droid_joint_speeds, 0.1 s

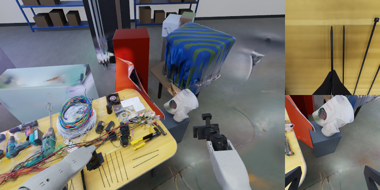R joints 5 -9 0 98 -1 -41 1, 602 -292 292, 79 -7 -61, 2 -99 13, 89. L joints 23 42 -60 -64 116 32 -44, 470 344 44, 1 -1 -100, 47 -88 2, 2. Torso joints -36. Base. Camera 156 60 1013, 70 0 -71, 0 -100 0

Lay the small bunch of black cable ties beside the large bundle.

[0.00, 0.00, 0.00, 0.00, 0.00, 0.00, 0.00, 0.01, -0.01, 0.12, 0.02, -0.18, 0.05, 0.00, -0.05, 1.00, 0.000, 0.000, 0.000, 0.00]
